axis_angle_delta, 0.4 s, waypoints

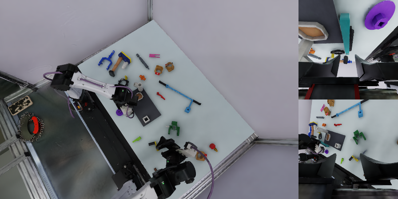R 283 -246 193, 61 52 -60, 30 -85 -43, 85. L 222 162 64, 4 23 -97, -100 10 -2, 51. Camera 217 -169 955, 15 21 -97, 81 -59 0

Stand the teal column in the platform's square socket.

right position: 0.0 0.0 0.0
left position: -0.1 1.9 -4.4; rotation: 1.00 0.06 0.02 1.4; gripper: 5.2
